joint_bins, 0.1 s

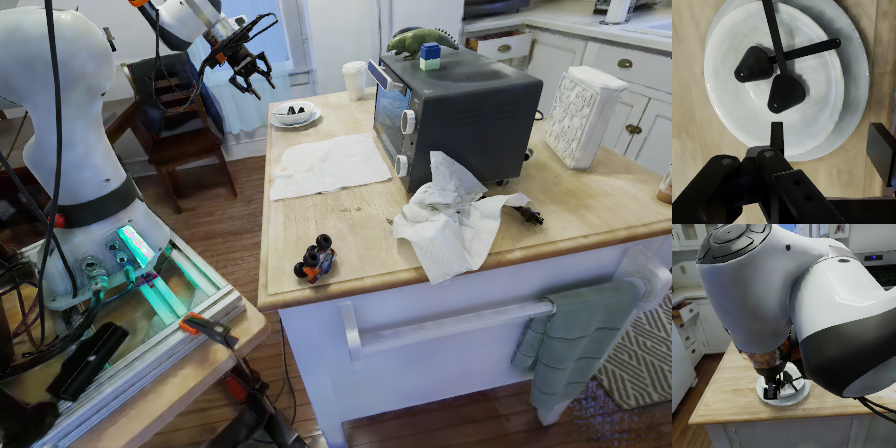R joints 48 26 -15 -114 -35 142 12, 567 295 109, 35 -29 -89, -68 57 -46, 55. Camera -32 -646 390, 52 60 -61, 69 -71 -11

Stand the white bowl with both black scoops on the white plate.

126 127 130 129 131 127 125 173
